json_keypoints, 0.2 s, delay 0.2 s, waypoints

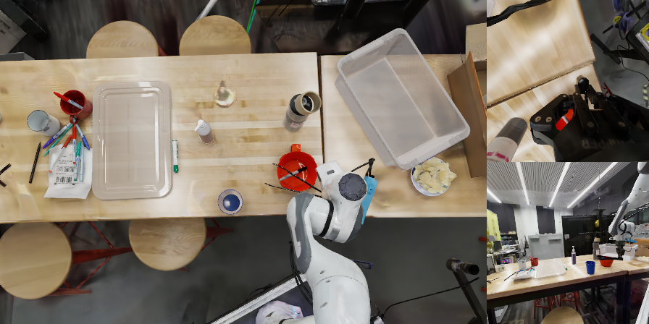R 281 -346 99, 0 0 -100, -59 80 0, 22. Camera 349 -83 1401, 12 -7 -99, -50 -86 0
{"arm": {"points": [281.1, -346.2, 218.6, 293.0, -363.2, 98.5, 268.1, -329.5, 98.6]}}

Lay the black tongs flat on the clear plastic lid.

{"arm": {"points": [280.8, -346.4, 264.6, 286.5, -354.3, 144.5, 274.6, -338.3, 144.6]}}
